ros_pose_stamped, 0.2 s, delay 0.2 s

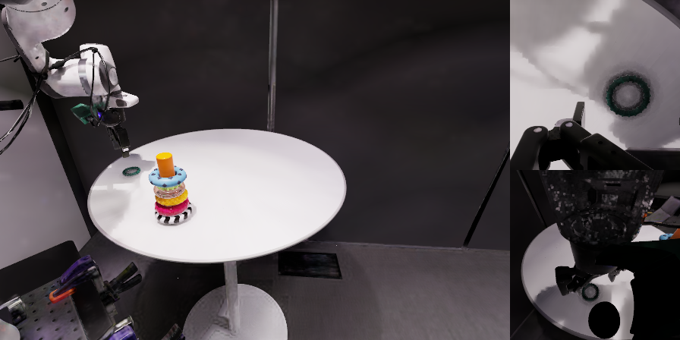R 427 449 91, -2 0 -100, 4 100 0, 88. Camera 185 -482 482, 61 63 -48, 72 -69 0
pose: {position: {x: 0.4268, y: 0.4488, z: 0.0906}, orientation: {x: -0.019, y: -1.000, z: 0.002, w: 0.008}}
gripper: {position: 0.0877}

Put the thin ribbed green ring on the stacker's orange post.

pose: {position: {x: 0.4466, y: 0.4720, z: 0.0619}, orientation: {x: -0.027, y: -1.000, z: 0.001, w: 0.002}}
